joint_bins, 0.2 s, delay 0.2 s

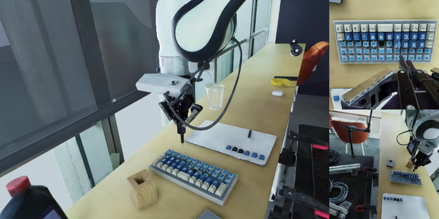R joints 19 32 -8 -107 7 139 100, 625 130 154, 0 0 -100, 100 -4 0, 8. Camera 352 557 450, 56 -72 -41, -81 -57 -9

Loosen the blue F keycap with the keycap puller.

127 128 132 132 123 124 111 0
